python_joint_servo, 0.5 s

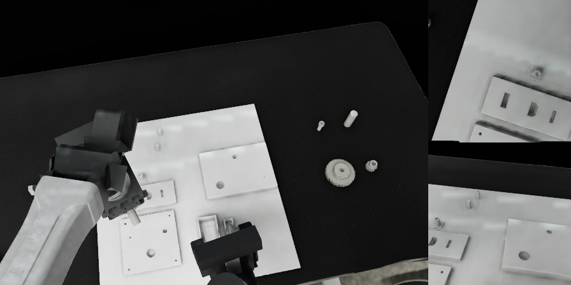R joints 51 86 29 29 42 17, 302 -42 76, 93 9 -35, 11 -99 4, 49. L joints -22 113 96 -58 -11 -37, 379 108 98, 30 8 -95, 28 -96 1, 12. Camera 145 -1 763, 44 -10 -89, -22 -98 0
right.servo_j([0.891, 1.498, 0.509, 0.506, 0.737, 0.297])
right.gripper.move(0.049)
left.servo_j([-0.376, 1.979, 1.670, -1.004, -0.185, -0.639])
left.gripper.move(0.012)

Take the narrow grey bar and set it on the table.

right.servo_j([0.327, 1.163, 0.503, 0.009, 0.283, 0.254])
left.servo_j([-0.035, 2.097, 1.775, -1.185, 0.006, -0.290])
left.gripper.move(0.000)
